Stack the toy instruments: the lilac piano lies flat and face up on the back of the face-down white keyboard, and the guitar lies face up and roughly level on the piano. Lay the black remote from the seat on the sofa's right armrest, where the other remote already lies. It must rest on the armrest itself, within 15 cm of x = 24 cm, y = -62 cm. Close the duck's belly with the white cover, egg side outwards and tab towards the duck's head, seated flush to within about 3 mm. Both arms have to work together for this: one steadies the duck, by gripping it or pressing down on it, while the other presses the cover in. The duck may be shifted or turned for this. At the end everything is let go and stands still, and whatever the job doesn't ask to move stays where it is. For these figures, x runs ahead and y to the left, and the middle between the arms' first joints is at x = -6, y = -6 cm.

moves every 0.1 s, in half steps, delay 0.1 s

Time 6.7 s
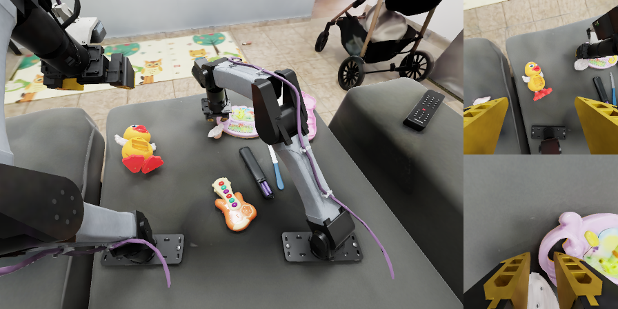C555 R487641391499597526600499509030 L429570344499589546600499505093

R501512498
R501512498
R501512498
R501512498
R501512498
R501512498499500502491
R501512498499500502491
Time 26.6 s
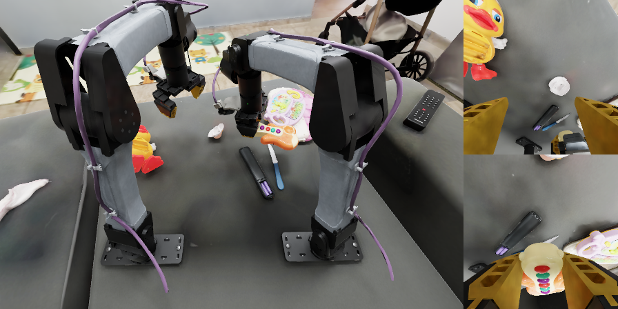C555 R517617357515599500534495594047 L463606368498600505555496583093

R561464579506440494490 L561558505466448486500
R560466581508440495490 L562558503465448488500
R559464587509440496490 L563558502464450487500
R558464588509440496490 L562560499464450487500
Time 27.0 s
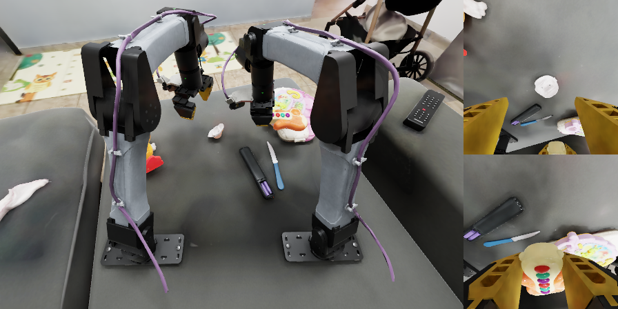C555 R525615367515599504508495600047 L472615374506600497533501594093

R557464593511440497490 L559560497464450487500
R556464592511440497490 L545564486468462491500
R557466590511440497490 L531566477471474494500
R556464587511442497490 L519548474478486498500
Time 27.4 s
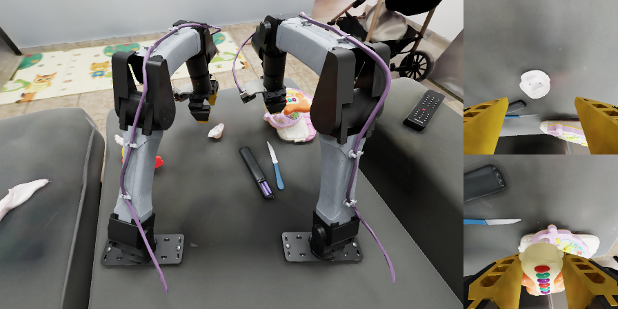C555 R533614380514599510483493598047 L479623378513599490514508599093

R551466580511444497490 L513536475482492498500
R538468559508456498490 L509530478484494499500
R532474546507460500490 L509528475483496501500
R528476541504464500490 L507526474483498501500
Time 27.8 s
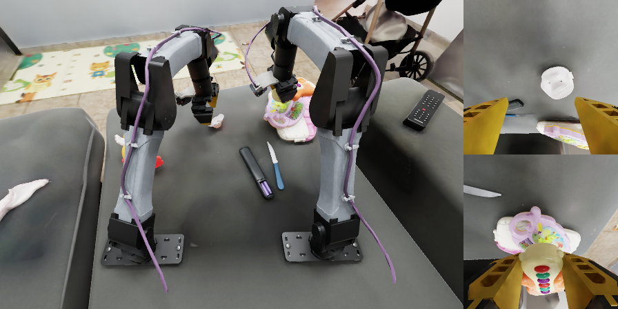C555 R540612391513598516461490592047 L480625378515598490510509599093

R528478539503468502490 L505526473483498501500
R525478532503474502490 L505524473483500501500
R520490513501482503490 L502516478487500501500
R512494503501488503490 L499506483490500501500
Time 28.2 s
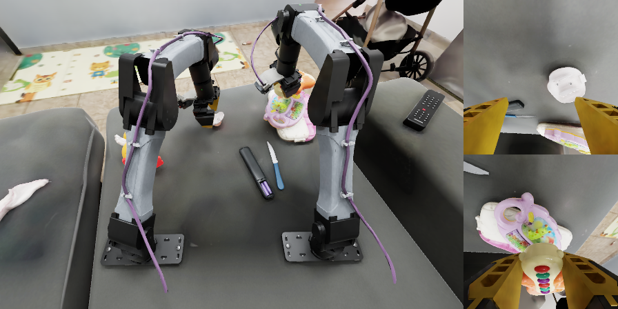C555 R543612397511597520449488586047 L481628377515598486509513599093

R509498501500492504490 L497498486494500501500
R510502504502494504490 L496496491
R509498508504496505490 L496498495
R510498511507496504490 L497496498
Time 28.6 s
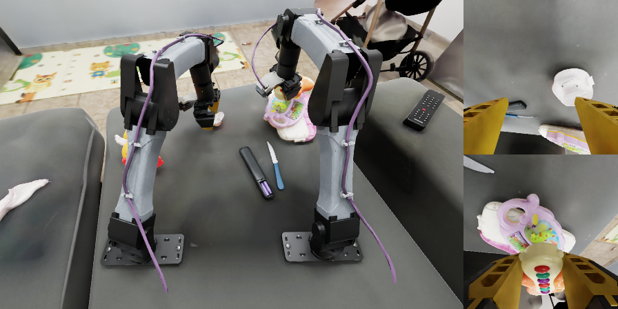C555 R543615396511598516446492584047 L481629375515597483509516598093

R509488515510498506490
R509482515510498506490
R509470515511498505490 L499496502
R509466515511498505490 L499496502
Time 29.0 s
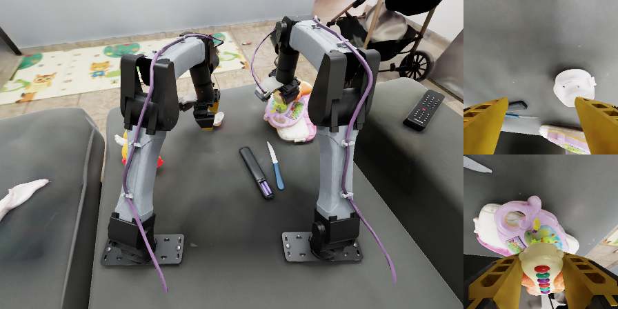C555 R543619396511598515446493584047 L481629374515597482509517598093

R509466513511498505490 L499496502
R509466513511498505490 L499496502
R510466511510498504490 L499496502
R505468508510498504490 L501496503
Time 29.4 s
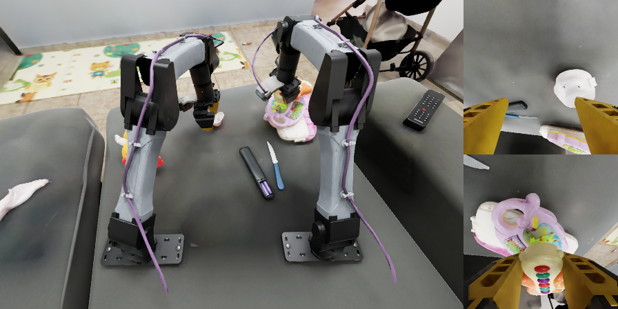C555 R544619396510598516446492583047 L481629374515597482509517598093

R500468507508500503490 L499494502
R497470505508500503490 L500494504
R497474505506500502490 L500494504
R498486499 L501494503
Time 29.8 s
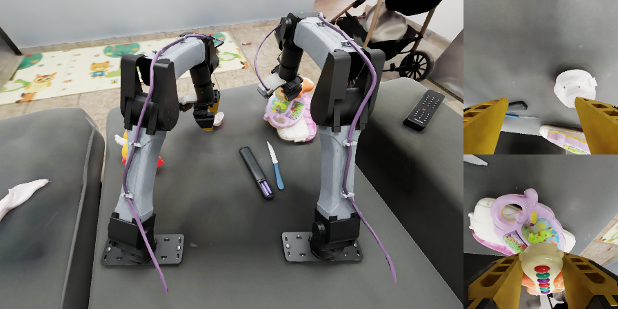C555 R545616397509598519445489583047 L481629374515597481509517598093

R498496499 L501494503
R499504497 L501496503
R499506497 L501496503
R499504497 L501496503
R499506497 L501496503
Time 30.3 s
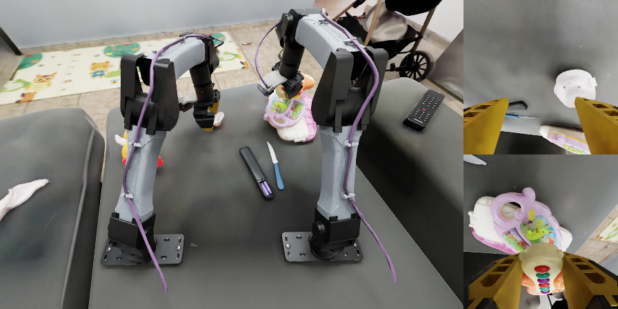C555 R544614398508597521445487583047 L481629374515597481509517598093

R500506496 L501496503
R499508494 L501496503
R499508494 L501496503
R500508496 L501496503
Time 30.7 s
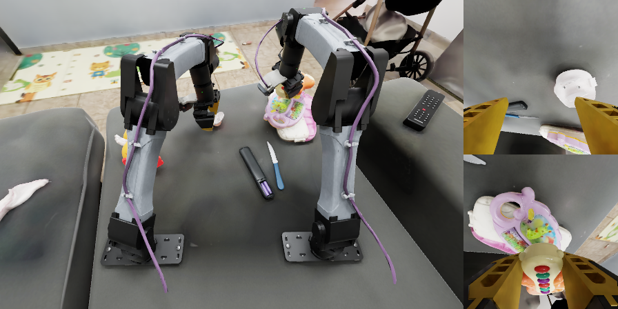C555 R544614398508597521445487583047 L481629374515597481509517598093

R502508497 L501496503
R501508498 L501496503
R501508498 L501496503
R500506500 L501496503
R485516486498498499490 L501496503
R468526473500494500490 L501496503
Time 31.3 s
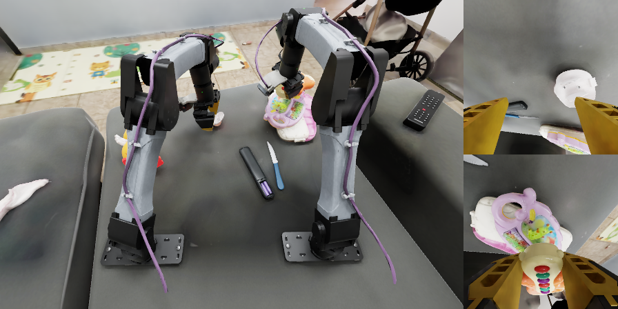C555 R545614397508598520445487583047 L481629374515597481509517598093

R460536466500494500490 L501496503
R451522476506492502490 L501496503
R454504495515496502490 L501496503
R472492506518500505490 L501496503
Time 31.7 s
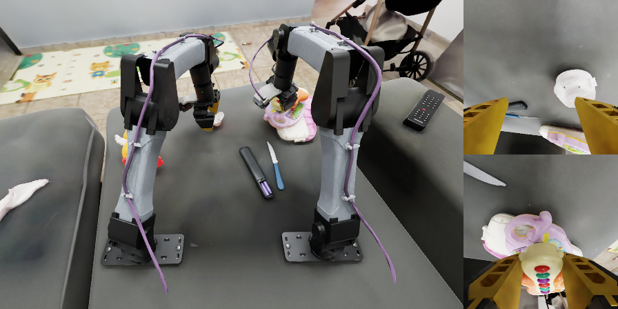C555 R540622390509599513441495581047 L481629374515597482509517598093

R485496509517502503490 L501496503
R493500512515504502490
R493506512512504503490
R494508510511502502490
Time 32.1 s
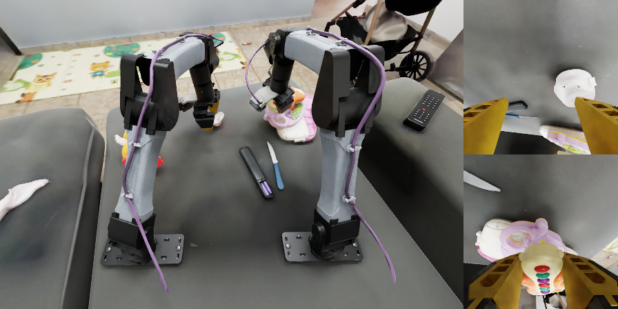C555 R538624390508598516441492580047 L481629374515597482509517598093

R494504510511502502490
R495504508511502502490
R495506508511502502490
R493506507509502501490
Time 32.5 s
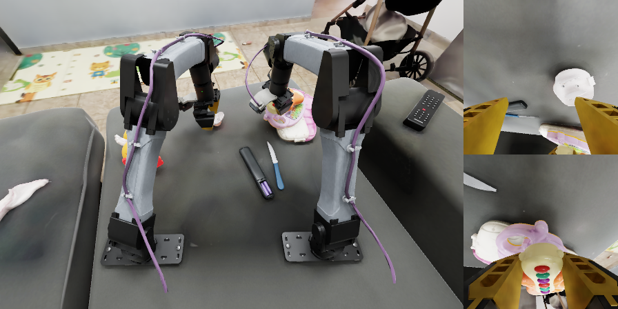C555 R538626390508598516441491580047 L481629374515597482509517598093

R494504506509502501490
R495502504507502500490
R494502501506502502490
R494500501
